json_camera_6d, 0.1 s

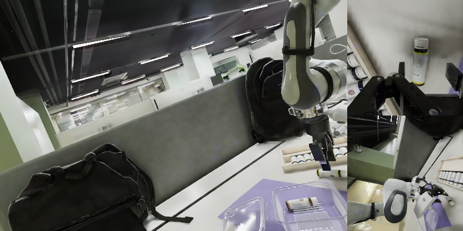R 497 153 684, 36 93 7, -71 32 -63, 56. Camera 418, -36 -93 -7
{"arm": {"position": [0.497, 0.153, 0.684], "rotation": [0.608, -0.182, -0.773, -0.707, 0.319, -0.632], "gripper": 0.056}}

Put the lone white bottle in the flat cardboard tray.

{"arm": {"position": [0.502, 0.167, 0.689], "rotation": [0.608, -0.181, -0.773, -0.707, 0.318, -0.631], "gripper": 0.056}}
